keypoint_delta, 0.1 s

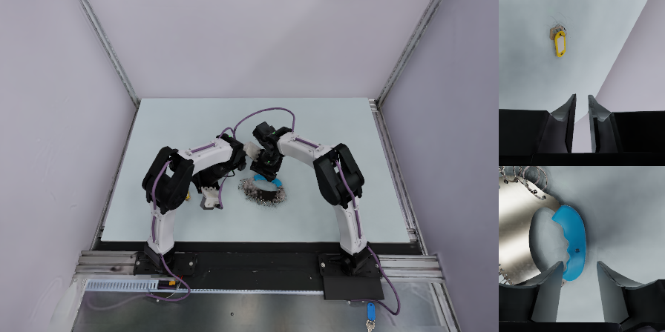R 69 928 521, -23 97 8, 34 0 94, 44. L -218 864 469, -68 73 -9, -69 -67 -26, 14. Camera 967, -1 86 52, 100 1 0

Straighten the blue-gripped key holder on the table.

R500514496498500494501500502 L477500510503500484502500487
